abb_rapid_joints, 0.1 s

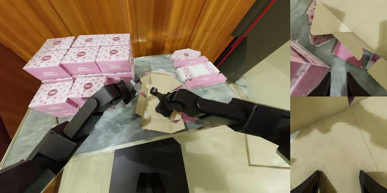R joints -36 35 75 -122 -41 -21 73, 409 -53 19, 22 33 -92, 84 -55 1, 51. L joints 12 -26 -30 117 19 -15 -64, 493 87 57, 59 -41 -69, -74 -61 -27, 21. Torso joints 120. Base. Camera 220 25 457, 50 0 -86, 0 -100 0
T_ROB_R: MoveAbsJ [-36.2,35.3,74.8,-121.9,-41.4,-21.2,72.8], vmax, fine, tool0;
T_ROB_R: g_MoveTo 51.3;
T_ROB_L: MoveAbsJ [11.6,-26.3,-30.5,117.1,19.1,-14.8,-64.2], vmax, fine, tool0;
T_ROB_L: g_MoveTo 20.7;
Set_torso [119.7];
Set_base [0.0,0.0,0.0];

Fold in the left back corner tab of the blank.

T_ROB_R: MoveAbsJ [-36.1,35.3,75.1,-121.4,-41.6,-21.2,73.3], vmax, fine, tool0;
T_ROB_R: g_MoveTo 52.4;
T_ROB_L: MoveAbsJ [11.6,-26.3,-30.5,117.1,19.1,-14.8,-64.3], vmax, fine, tool0;
T_ROB_L: g_MoveTo 20.9;
